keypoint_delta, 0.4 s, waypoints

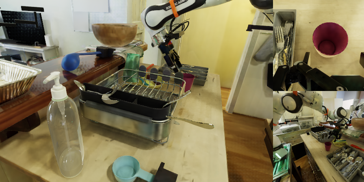R 234 279 833, 55 79 -25, -42 0 -91, 84. Camera 389, 1 44 90, 100 -3 0

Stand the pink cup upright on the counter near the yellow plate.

R513441493476518511478517510
